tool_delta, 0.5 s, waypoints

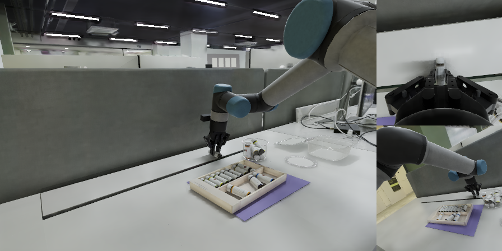R 115 333 923, -9 99 14, 87 0 50, 22. Camera 361, -1 22 98, 100 3 0

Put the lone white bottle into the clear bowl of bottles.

R484540406505508482478
